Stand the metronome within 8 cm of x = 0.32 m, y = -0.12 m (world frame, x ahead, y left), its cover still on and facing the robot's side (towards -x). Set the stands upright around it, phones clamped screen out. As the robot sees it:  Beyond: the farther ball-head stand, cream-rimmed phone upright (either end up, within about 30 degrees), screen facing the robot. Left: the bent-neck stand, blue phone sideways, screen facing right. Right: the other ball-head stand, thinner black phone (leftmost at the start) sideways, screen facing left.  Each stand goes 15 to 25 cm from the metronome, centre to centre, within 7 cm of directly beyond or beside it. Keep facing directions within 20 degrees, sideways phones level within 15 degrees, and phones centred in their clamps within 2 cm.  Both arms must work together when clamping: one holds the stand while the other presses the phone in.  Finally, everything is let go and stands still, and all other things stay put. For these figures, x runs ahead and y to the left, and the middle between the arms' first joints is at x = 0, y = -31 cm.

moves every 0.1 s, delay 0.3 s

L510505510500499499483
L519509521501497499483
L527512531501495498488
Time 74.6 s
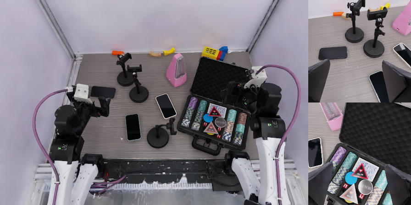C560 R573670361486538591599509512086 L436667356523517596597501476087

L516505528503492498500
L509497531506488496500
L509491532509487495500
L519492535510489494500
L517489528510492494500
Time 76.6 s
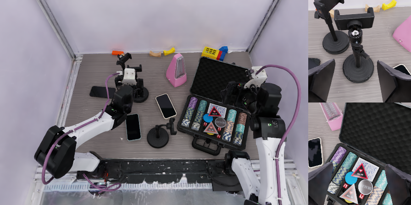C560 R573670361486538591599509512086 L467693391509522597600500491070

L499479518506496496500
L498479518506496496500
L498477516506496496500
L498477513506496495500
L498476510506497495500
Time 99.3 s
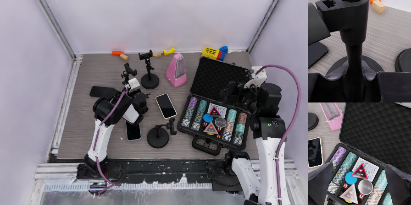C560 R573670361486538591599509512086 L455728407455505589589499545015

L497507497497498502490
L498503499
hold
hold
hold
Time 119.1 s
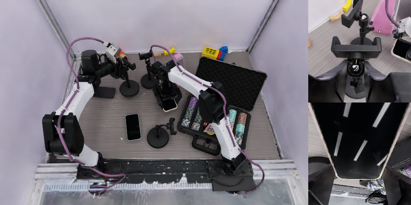C560 R511722375501600503594498534075 L459681407568532567570500429026

R537463523520512513490 L533501468504522501490
R531472523519511512490 L530499469504521501490
R516481520514507509490 L532497465504522500490
R502486518511503507490 L533498462503523500490
R494491515508500505490 L528498465502520500490
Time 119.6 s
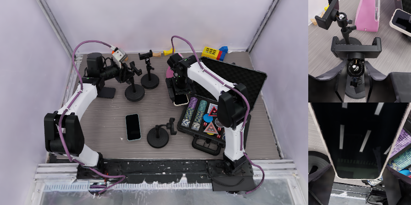C560 R526711377494599514598502521075 L468684401578532554557500418026

R494492510506499504490 L530499462501521500490
R495492508505499503490 L531500460501522500490
R495492507505499503490 L523499468501518500490
R496492506505499502490 L523498468501518500490
R497493505504499502490 L522498468501518499490
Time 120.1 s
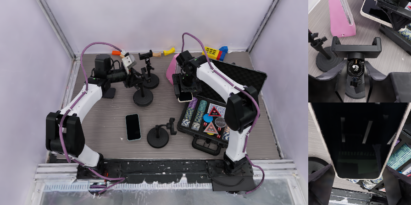C560 R530709380491597522599505516075 L480685391588531536537501407026

R498493503503500501490 L524498468502519499490
R499495501 L527498468502521499490
R500497500 L523500471503520498490
L519503476503518498490
L511507484501513499490
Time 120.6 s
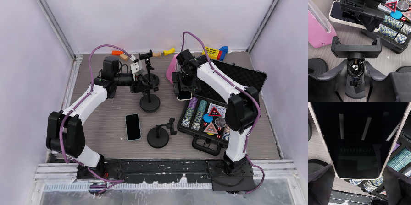C560 R529708382489596525598507516075 L490686381594530518518503402026

L506510489499509500490
L502512491496506500490
L501511492495505500490
L501509491495505500490
L501510491495504500490
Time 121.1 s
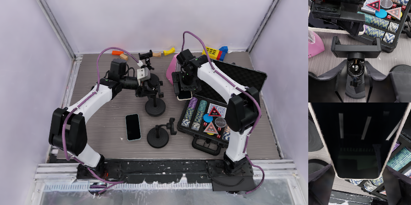C560 R529708382489596526598507516075 L495689376595530505504504400026

L500510490495504500490
L500510490495504500490
L500512489494504500490
L500511489494504500490
L500510489495504500490
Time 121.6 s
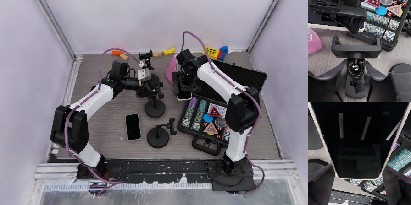C560 R529708382489596526598507516075 L496692377595531504504502400026

L500508489495504500490
L500507489496504500490
L500507489496504500490
L500506489496504500490
L500506489496504500490
L500506490496503500490
L499505492496502500490
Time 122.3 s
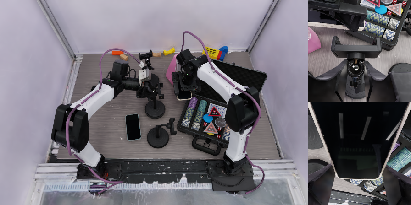C560 R529708382489596526598507516075 L496693377595532504503501400026

L499503495
L499501498
hold
hold
hold
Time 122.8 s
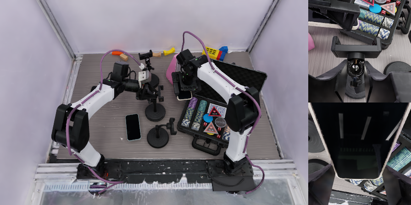C560 R529708382489596526598507516075 L496694374595531499500498400026

R497497500504495505490 L499500500500500500540
R494494501509490509490 L499499500500500500540
R492491502513486513490 L499499500500500500540
R490488504516483515490 L498501503501498501508
R487487509518482517490 L498502504501497502500
R487490512519482517490 L498502505501497502500
R486491513519481517490 L498503505500497503500
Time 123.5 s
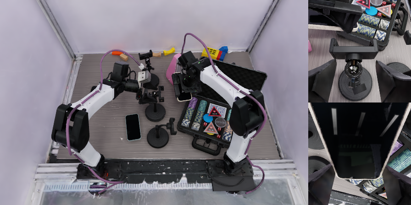C560 R528706380481594530596512524075 L496693373596529496497497400067

R485491513520480518490 L498503505500497502500
R484488514520480518490 L494500504501496502500
R483486513521480519490 L489497504502494502500
R482484513521479519490 L484493503503493501500
R482484511522479519490 L479489503504492501500
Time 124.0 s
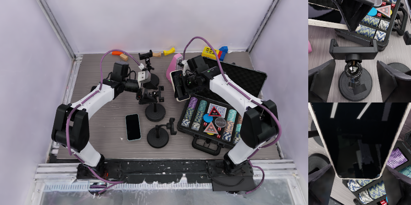C560 R526704380457581540586523546075 L496693373596529497497497400069

R482484510522478519490 L472486503505490500500
R482484508523478519490 L468484504505489500500
R482484507522479519490 L483480502504491504460
R482484506522480518490 L501473502502493509460
R484483505520482516490 L514473501500495511468
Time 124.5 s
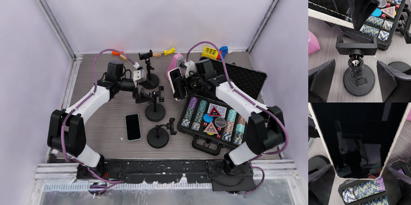C560 R523702381437565542572527564075 L491688374596528504503503400069

R485484504520482516490 L522483502499498512495
R487485502520482515490 L521503501495500511500
R489488501518484514490 L517518503492500511500
R490491497519482514490 L509522504492499509500
R491494495521481515490 L502515504495498507500
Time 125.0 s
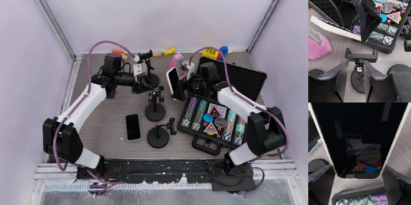C560 R519701381421547539555526580075 L494676374594532509506510401026

R493499493521480515490 L499506504499498504500
R494502493520481515490 L500502504501498503500
R494503494519482513490 L500501505501498502500
R496502496515486510490 L500501504
R497503494514487509490 L501501504
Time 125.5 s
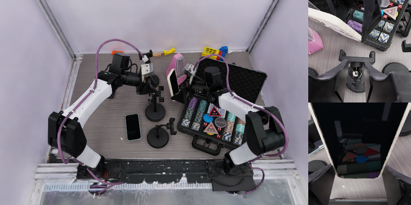C560 R517700379410529532538518591075 L497681373592539506505503400026

R499503494514488509490 L501501503
R500508492513487509490 L501501501
R501511492511488508490 L500503501
R501508494508491506490 L500502500
R501504495505494504490
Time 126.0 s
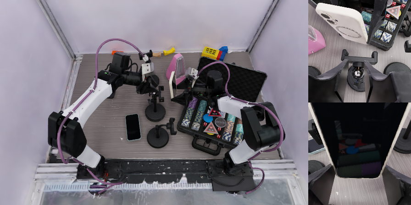C560 R516700377403513522523506597075 L497680375591540508507504400026

R501503496503496502490
R502506497501497501490
R502508497
R502508497
R502508498
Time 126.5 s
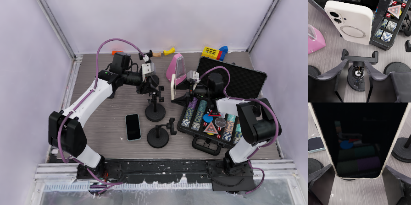C560 R515700377402508517517500599075 L497681375591541508507504400026

R501505499
hold
hold
hold
R495500502500499500490 L510501499500503500500
